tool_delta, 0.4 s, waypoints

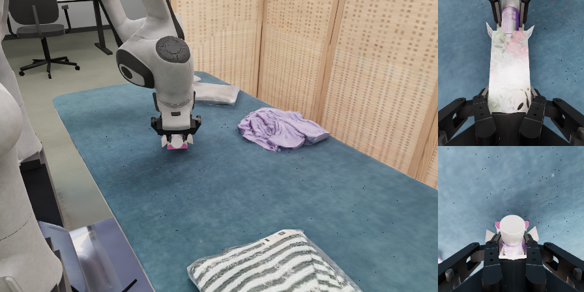R -119 462 872, -8 87 48, -99 -2 -13, 29. L -137 475 1008, 6 87 -50, -99 -1 -14, 53. Camera 517, 0 49 87, 100 0 0

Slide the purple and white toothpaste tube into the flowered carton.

R500498511502501500471 L500500499501499499460
